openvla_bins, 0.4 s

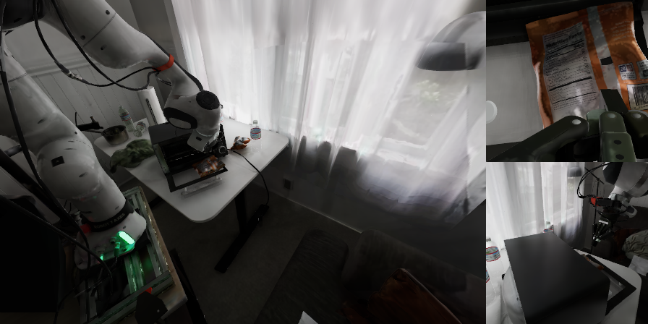R -163 -43 859, -18 41 89, 93 -22 29, 0. Camera 657, -7 -78 -62

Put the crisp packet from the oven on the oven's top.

124 125 150 127 126 121 0
